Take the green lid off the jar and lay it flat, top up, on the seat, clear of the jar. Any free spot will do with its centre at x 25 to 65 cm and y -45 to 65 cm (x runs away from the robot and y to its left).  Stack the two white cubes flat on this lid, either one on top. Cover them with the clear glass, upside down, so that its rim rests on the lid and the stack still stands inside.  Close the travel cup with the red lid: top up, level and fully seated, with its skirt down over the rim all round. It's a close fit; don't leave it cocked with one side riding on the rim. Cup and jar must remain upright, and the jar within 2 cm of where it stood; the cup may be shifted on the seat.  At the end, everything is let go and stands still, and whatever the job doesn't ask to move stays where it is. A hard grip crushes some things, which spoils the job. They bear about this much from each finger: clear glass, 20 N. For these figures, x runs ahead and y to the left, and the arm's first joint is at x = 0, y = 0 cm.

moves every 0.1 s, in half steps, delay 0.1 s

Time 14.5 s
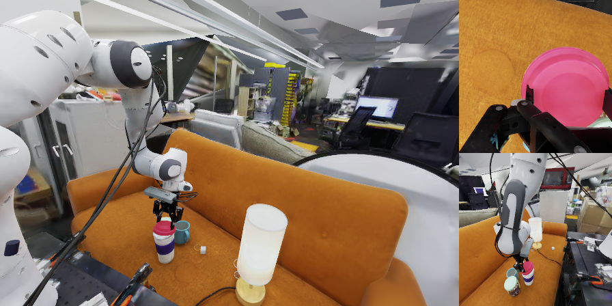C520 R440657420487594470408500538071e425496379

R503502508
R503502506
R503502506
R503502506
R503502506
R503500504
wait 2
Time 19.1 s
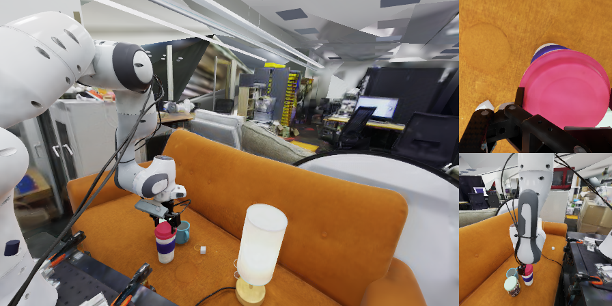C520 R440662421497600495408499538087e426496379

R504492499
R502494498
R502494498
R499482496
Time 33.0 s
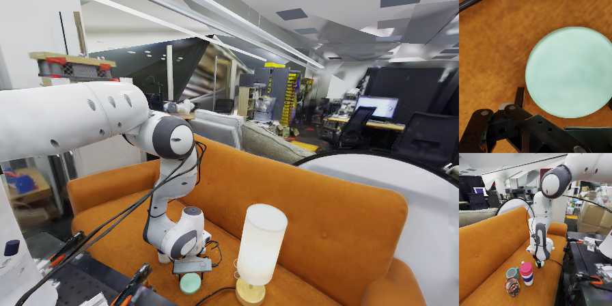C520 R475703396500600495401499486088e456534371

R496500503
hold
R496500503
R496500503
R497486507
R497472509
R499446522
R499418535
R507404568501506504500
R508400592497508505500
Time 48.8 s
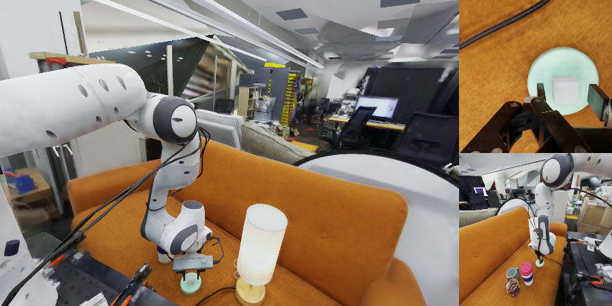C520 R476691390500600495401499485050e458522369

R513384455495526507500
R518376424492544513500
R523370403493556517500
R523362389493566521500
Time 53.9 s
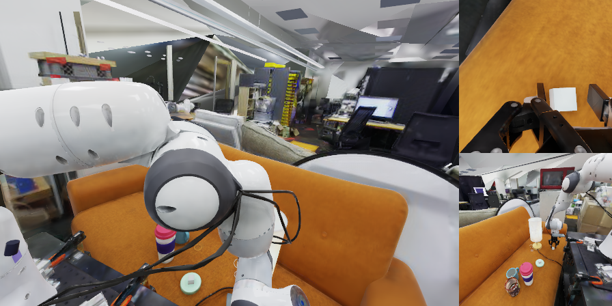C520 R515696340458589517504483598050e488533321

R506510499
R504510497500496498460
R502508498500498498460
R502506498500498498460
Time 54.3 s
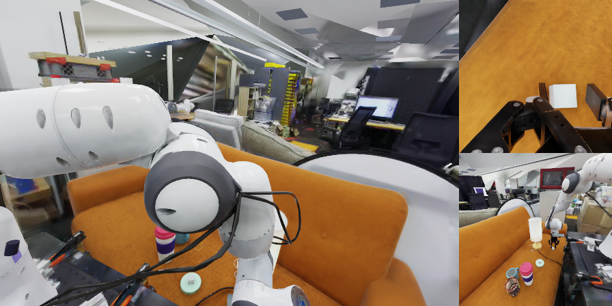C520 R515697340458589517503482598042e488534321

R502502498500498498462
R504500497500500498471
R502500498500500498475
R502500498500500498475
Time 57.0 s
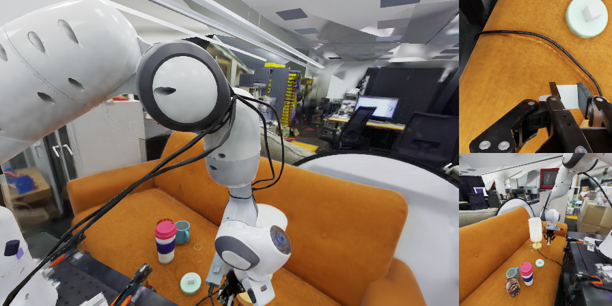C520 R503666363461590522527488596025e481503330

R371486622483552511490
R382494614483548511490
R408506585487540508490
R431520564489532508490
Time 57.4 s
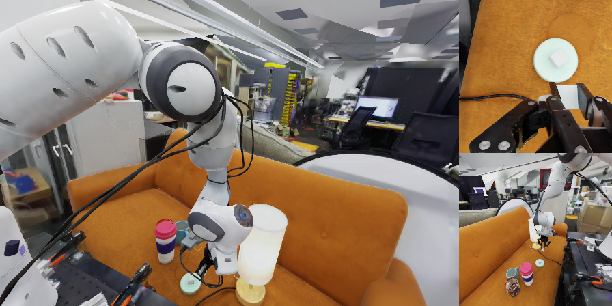C520 R484666383464590524548496588025e476502341

R455554537493524507490
R473582521495518507490
R488586512497514505490
R494582511499512504490
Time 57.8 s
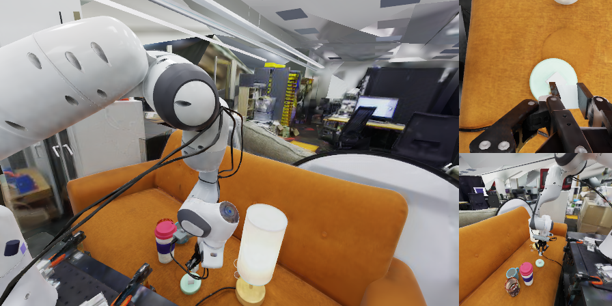C520 R477672388465590524555499583025e475506346

R496554513499510504490
R498530514501508504490
R501512516501506504490
R500502514501506504490
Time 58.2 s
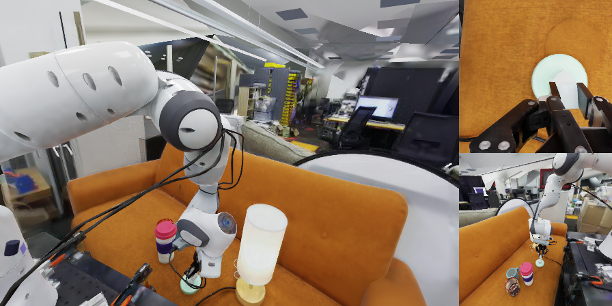C520 R477681388465590524557500582025e477515347

R496498513501506504490
R493498509501504504490
R491500507
R491500507
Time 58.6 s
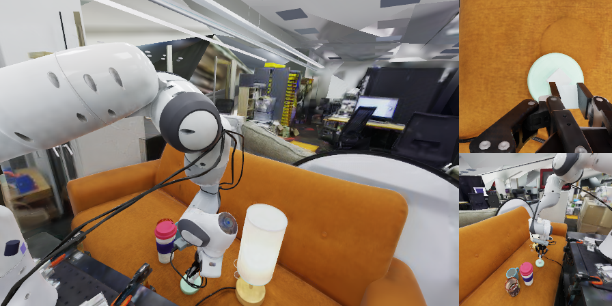C520 R477681389465590525558500581025e477515347

R493500505
R496500503
hold
hold
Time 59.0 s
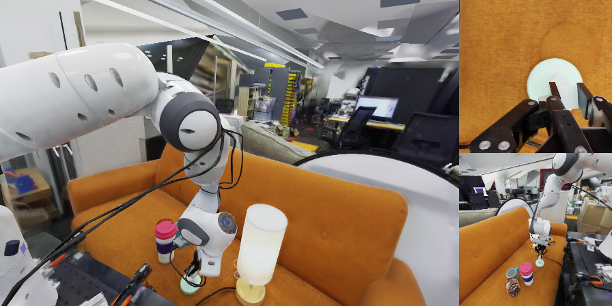C520 R476680390464590525559501581025e476515348

R501500496
R501500496
R501500496
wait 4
R494506503
R489512508
R485520510
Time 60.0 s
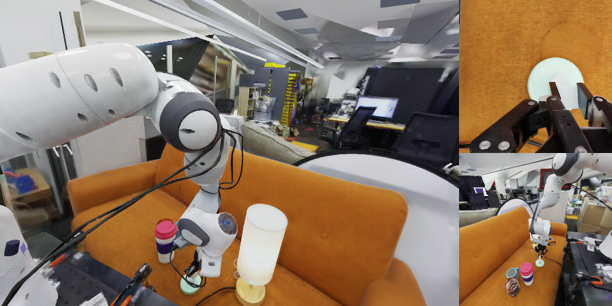C520 R476681390464590525559501581025e476515348

R486528512
R490530512
R495528509
R501520508
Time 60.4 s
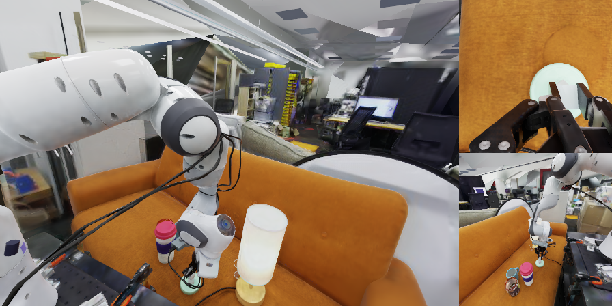C520 R474684391463589524558502582025e476518349

R505514505
R505508505
R505504505
R505504503
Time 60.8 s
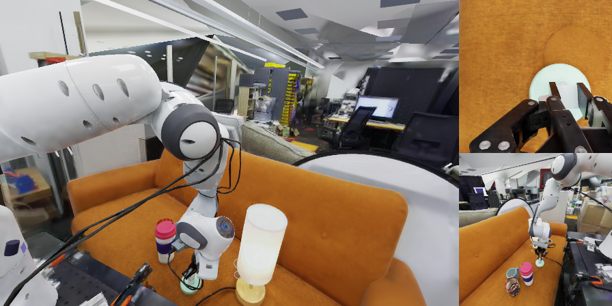C520 R474685391463589525558502581025e476520349

R505502503
R503502504
R501502504
hold
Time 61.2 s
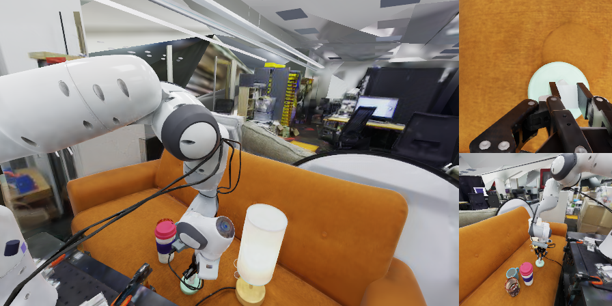C520 R474686391464590525558501581025e476520349

hold
hold
hold
hold
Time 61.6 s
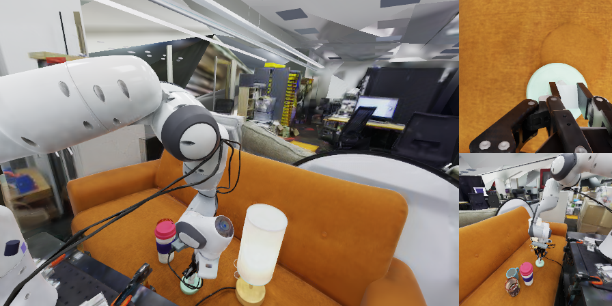C520 R474686392464590525559501581025e476520349

hold
R500500498500502500525
R500500498500502500525
R500500498500500500525
R500500500500500500518
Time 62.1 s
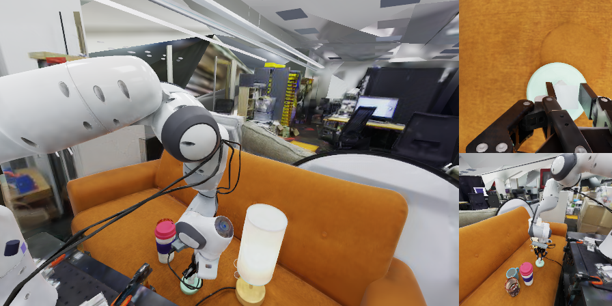C520 R474686392464590525559501581036e476520349

R500498500500500500509
hold
hold
hold
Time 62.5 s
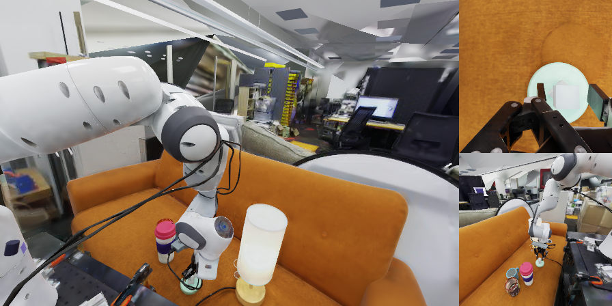C520 R474686392464590525559501581050e476520349

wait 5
R506486497
R509474494
R523450490
R532426483498498498500
R543422489489498492500
R550426494481498485500
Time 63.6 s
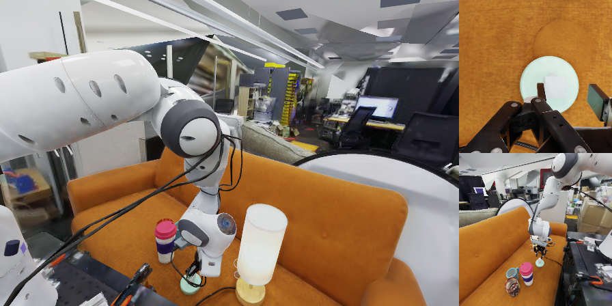C520 R479682392467591526560499580050e476517349

R565444514469498472500
R576460532458496462500
R597472549447496450500
R577480549459496456500
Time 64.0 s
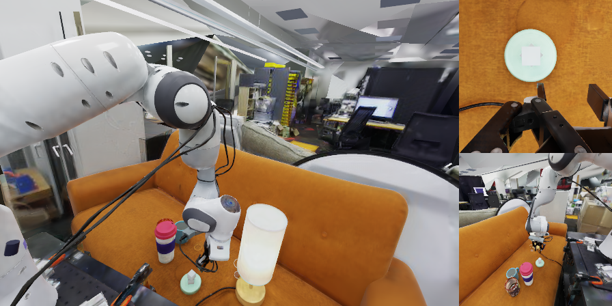C520 R491675393480597514560501580050e466509359

R595482560455498448500
R610490555453498447522
R638496551446500442522
R632502552451498445519
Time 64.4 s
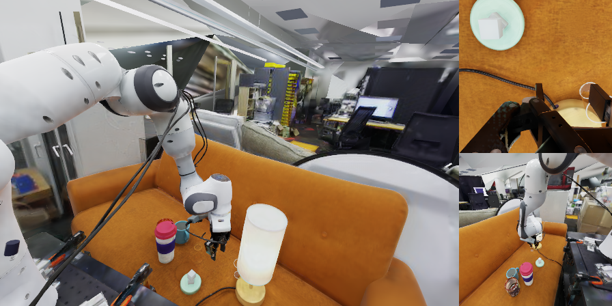C520 R504670402505600492561504579057e441513378

R617510550458496450510
R596534529468496463500
R583552511475496472500
R566556498483496482500
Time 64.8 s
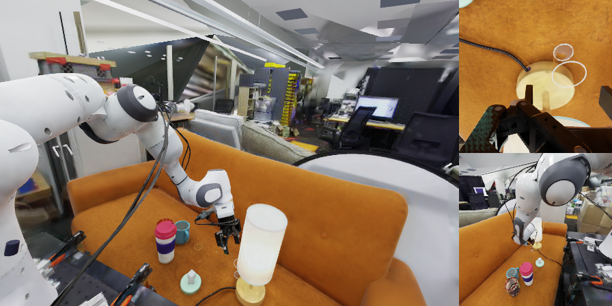C520 R519671408527592473562505579072e426531385

R552552494488496490500
R533532501493498495500e528544487
R522514509495498497500e523520490
R512500514
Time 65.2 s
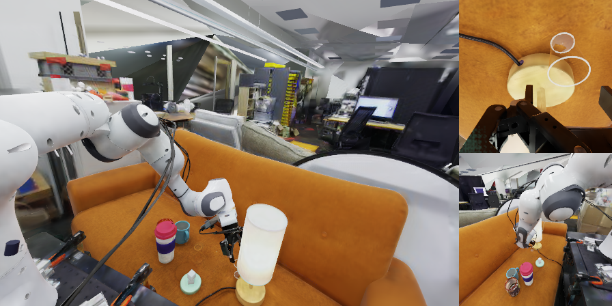C520 R524678405531590470561505579072e428541384

R505496517
R501498516
R498498512
R497500509
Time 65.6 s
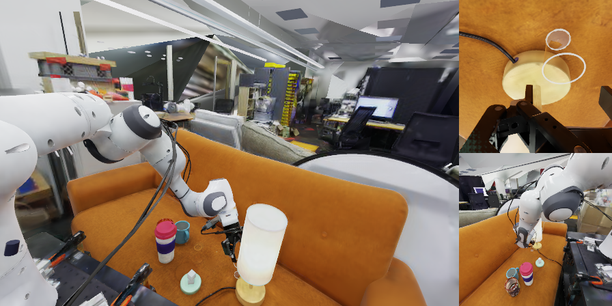C520 R526678406533589470561505579072e429541384

R499500504
hold
hold
hold
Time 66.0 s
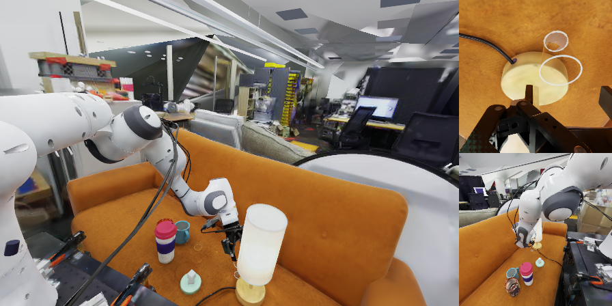C520 R526678407532589469561505579072e429541383

hold
R498510498
R498520498
R499534496
R503548495499500496500
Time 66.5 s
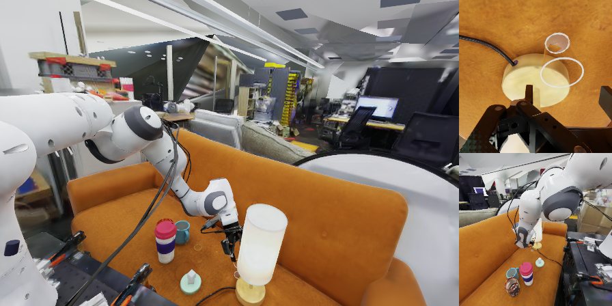C520 R525679407531590469561506579072e430543383

R507548495
R511546494e526536484
R513538494e530528483
R516532497
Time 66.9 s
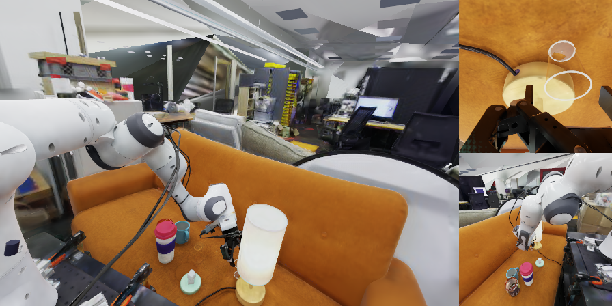C520 R524685405532589467561507579072e432546382

R516520501
R513512504
R507510505
R503508506
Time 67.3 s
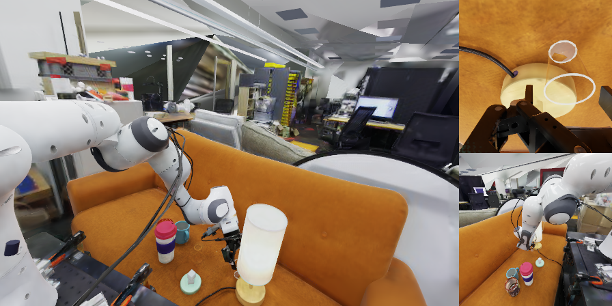C520 R526687405532589468562506578072e435548380

R503508504
R502508502
R502508502502498498481
R502506502500498498481
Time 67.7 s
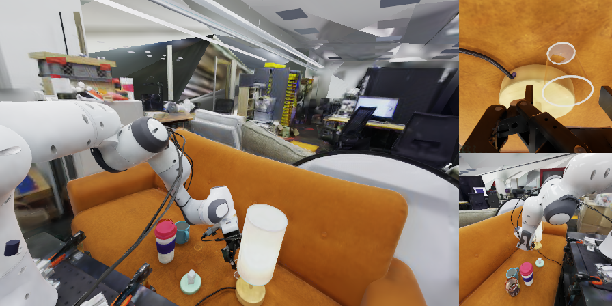C520 R526687405532589468562506579068e435548380

R502504502500498498485
R502500502500498498494
hold
hold
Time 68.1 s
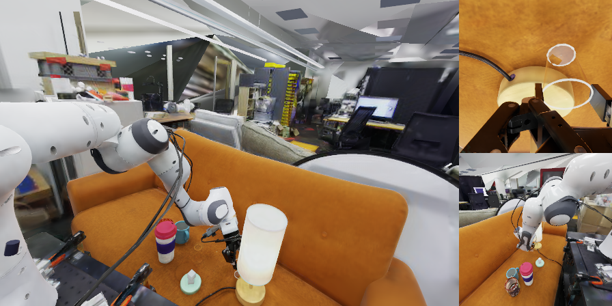C520 R526688405533589469561505579054e435549380

hold
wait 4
R502486498
R502474498
R499462496
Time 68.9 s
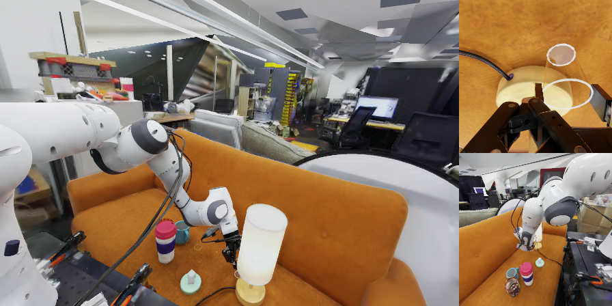C520 R527688406534589469560505580054e434549380

R497452494e502444512
R491456493e504444512
R489464494499504504500
R483476495501504508500
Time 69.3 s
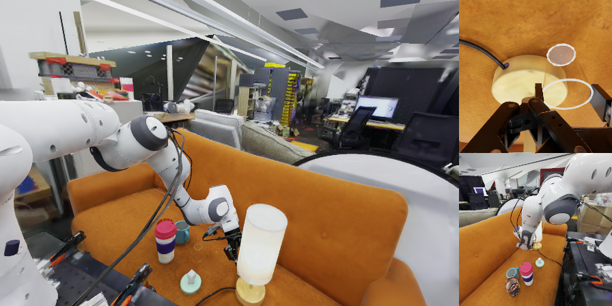C520 R529684406537588469560504580054e434547381

R479484493501504508500
R479488493501504508500
R481490493501504508500
R485488496501504506500
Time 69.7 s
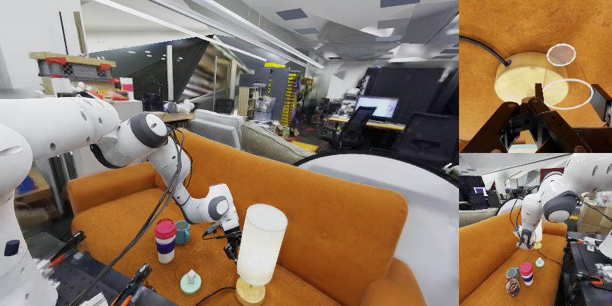C520 R528683405536588468560504580054e434545381

R492490499
R496492499
hold
hold
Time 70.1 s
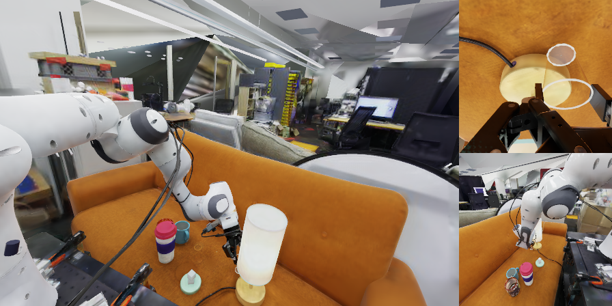C520 R526681405533589469562505579054e435542382

R502504498
R502504500
R504504499
R504504501
R504504501
R504504501
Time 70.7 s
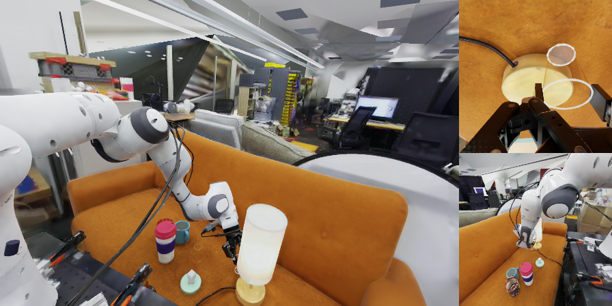C520 R526681405533589468562505579054e435541382

R504504501
R504504501
R502490502
R501478504
R482462515500494502500
R465448524501490504500
R428428542502484510500
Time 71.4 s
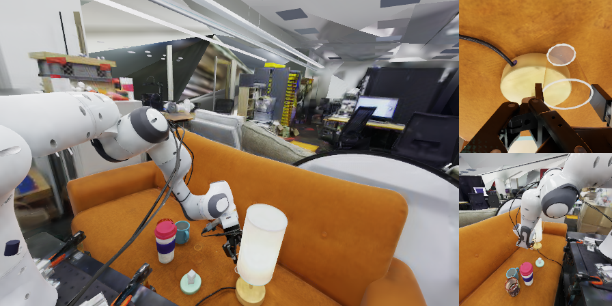C520 R526680406533589469560506580054e434540382

R393412555502478514500
R363398568503474516500
R345390571503470518500
R339384568503470520500
